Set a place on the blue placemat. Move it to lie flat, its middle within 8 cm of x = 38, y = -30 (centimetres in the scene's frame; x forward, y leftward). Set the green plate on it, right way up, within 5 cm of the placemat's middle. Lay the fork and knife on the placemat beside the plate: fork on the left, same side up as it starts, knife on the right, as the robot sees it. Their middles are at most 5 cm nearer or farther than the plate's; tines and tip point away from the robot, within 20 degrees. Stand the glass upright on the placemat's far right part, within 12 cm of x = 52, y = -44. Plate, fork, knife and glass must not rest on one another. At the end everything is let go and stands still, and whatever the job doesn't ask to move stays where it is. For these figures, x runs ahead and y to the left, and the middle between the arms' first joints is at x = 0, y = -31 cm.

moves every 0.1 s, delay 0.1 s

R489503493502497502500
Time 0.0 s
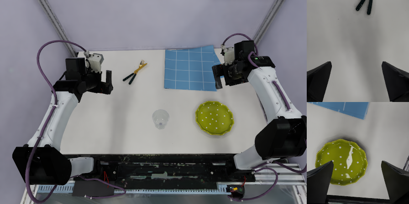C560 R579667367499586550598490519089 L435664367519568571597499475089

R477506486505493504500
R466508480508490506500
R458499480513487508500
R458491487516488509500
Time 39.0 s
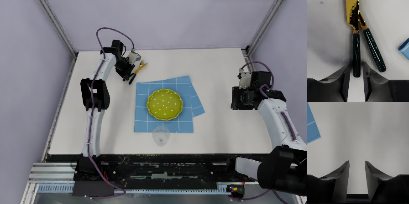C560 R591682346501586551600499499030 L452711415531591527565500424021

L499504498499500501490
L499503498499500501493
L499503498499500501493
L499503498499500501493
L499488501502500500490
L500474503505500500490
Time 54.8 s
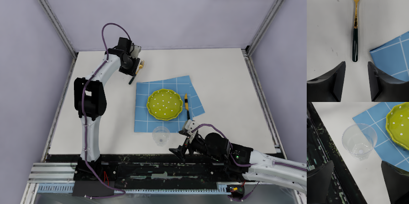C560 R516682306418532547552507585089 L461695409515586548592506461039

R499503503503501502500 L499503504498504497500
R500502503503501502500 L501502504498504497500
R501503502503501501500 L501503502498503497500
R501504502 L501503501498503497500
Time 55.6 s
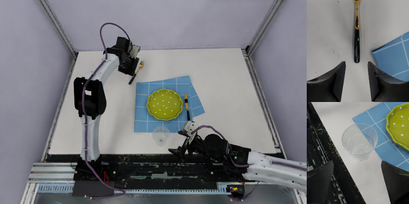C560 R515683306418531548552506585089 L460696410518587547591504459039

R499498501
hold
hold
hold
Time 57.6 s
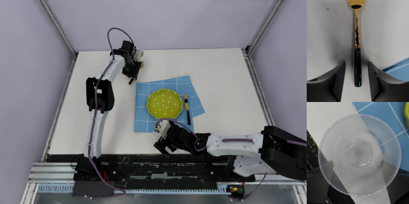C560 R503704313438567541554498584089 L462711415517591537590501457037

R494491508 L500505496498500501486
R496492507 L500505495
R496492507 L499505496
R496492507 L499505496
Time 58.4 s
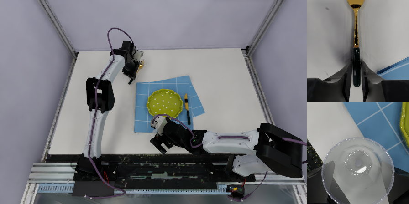C560 R500702316437565543555499583082 L462711415517591537590500457015

R502502499499500499490 L498504498499500501493
R502502499499500499490 L499504498499500501493
R501502499499500499490 L499504498499500501493
R501488499 L499489500502500500490
R501475498 L500475502504500499490
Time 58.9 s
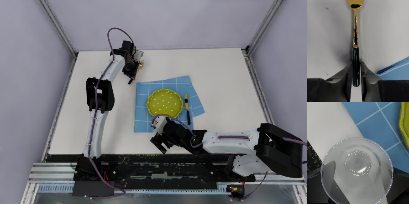C560 R500702316438565543556499583081 L462711415517591537590500457013

R501461499 L500460504507500498490
R499450499 L501447506510500498490
R497458500501500504490 L501447506510500498490
R499475499 L502448507510500498490
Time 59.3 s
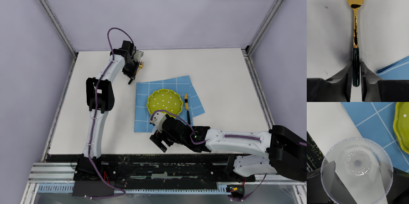C560 R500693316439567542556498583081 L461711414517592536590500457013

R501492498 L502451509511500497490
R501497498 L502456509510500497490
R498494499 L502458509510500498490
R496492500501500503490 L502457510510500497490
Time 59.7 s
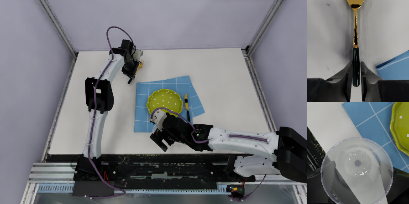C560 R501690315440568542556498583081 L461709414517592536590501457013

R496492500501500504490 L502459510510500498490
R496492500501500503490 L502466509509500498490
R496492501501500503490 L502479507506500498490
R496494501 L501493505503500499490
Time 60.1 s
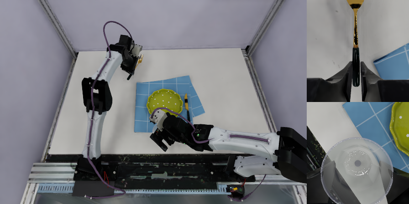C560 R501690315440568542556498583081 L461699415518588543590502457013

R496496501 L501504504
R496496500 L502508502
R496496501 L501508502
R497496501 L501508502
R498497501 L501508502
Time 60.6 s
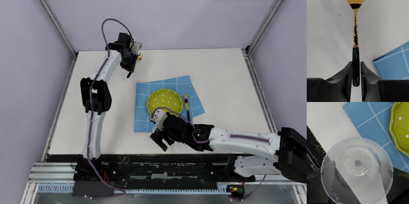C560 R501689316439567542556499583081 L462696416519587545590503457013

L501508501
L501507501
L500507500
L500506500
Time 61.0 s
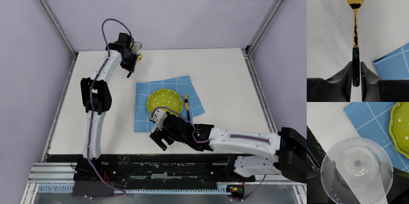C560 R500689316439566543556499583081 L462697417519587545590503457013

L500504499
hold
hold
hold
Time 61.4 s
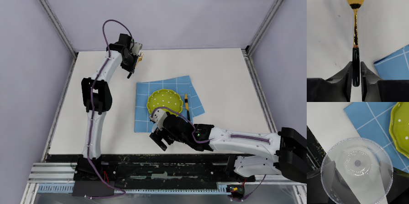C560 R500688316438566543556499583081 L462698417519588545590503457013

hold
R506500513500502500490 L504497485500497499490
R511500525500505500490 L507494471500494498490
R511500525500505500490 L506492469500494498490
R512499530501505500490 L512474469505492497490
R511499531501504500490 L515463476511490496490
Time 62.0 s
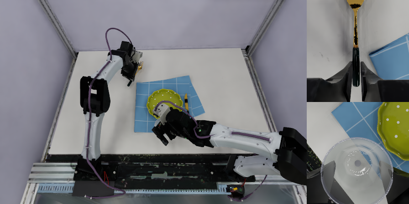C560 R504688322442566547562499578081 L462705407517591537591500459013

R513499538501505499490 L514466466509488496490
R511501532500504499490 L511472474508489497490
R510505531500503498490 L511478474507489497490
R511508531499503497490 L510484471506488497490
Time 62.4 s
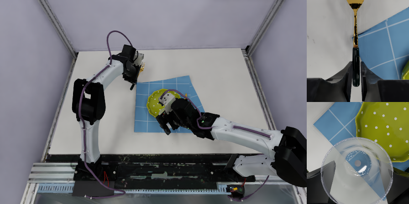C560 R508686334445564554570499572081 L467699397517589543594499465013

R514508536499504497490 L509489460504487497490
R512507532499503497490 L508486468504489497490
R511506531499503498490 L509482470506488497490
R510506532499503498490 L509483469507487496490
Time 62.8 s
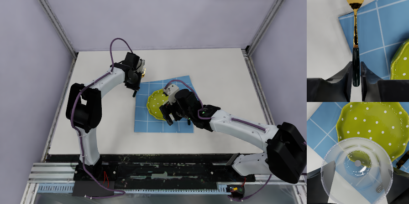C560 R513686344450565558575499566081 L470699385516589544596497471013

R513507538498504498490 L508488460505486497490
R512508532499503498490 L507489466504488497490
R512508531499503498490 L508488469505487497490
R511508531498503498490 L506490468505486497490
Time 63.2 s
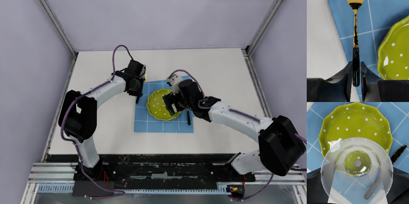C560 R518685355455565562581499559081 L474697374514587546598495479013

R513507538498505498490 L505493459504485498490
R512508532498504498490 L505492466503488498490
R514510530498504498490 L504495469503488498490
R515511531498504497490 L501500471502487499490
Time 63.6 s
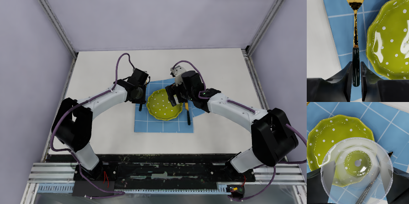C560 R522684366459564565585500553081 L478696363513587548599493486013

R517510538498505498490 L499508464501486500490
R514510531497504498490 L499506470501488501490
R514511530497504498490 L496509480500490502490
R513511530496504498490 L491513492498492504490
